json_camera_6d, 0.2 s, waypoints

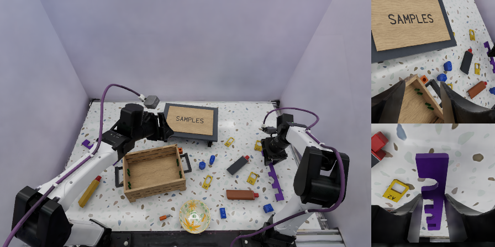R 381 177 905, -3 49 87, 99 -8 8, 32. L -78 28 787, 55 -23 80, 83 7 -55, 49. Camera 871, 2 -62 -78
{"right": {"position": [0.381, 0.177, 0.905], "rotation": [-0.106, -0.870, 0.482, 0.994, -0.077, 0.079], "gripper": 0.032}, "left": {"position": [-0.078, 0.028, 0.787], "rotation": [-0.068, -0.970, -0.232, 0.832, 0.073, -0.550], "gripper": 0.049}}

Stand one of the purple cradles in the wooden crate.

{"right": {"position": [0.333, 0.084, 0.881], "rotation": [0.014, -0.976, 0.219, 0.992, 0.041, 0.122], "gripper": 0.000}, "left": {"position": [-0.010, 0.025, 0.751], "rotation": [-0.096, -0.971, -0.218, 0.721, 0.083, -0.688], "gripper": 0.048}}
